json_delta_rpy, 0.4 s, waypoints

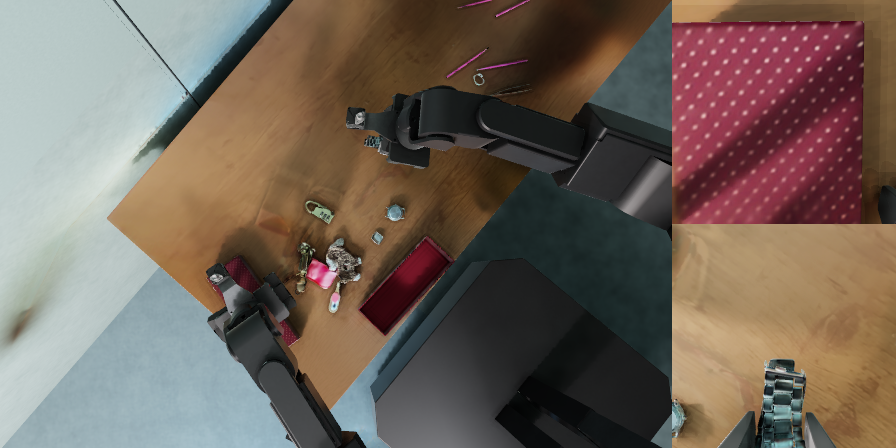R 559 -156 103, 28 21 -93, 57 -82 -1, 23. L 565 186 15, 32 -10 -94, -24 -97 2, 86. Camera 482 59 981, 6 -7 -100, -76 -65 0

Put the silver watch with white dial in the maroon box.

{"right": {"position": {"x": -89.1, "y": 64.6, "z": 2.3}, "rotation": {"roll": -0.2, "pitch": -0.6, "yaw": 24.2}, "grip": 0.05}, "left": {"position": {"x": 0.6, "y": 8.4, "z": 0.2}, "rotation": {"roll": 1.0, "pitch": -0.7, "yaw": 0.8}, "grip": 0.87}}
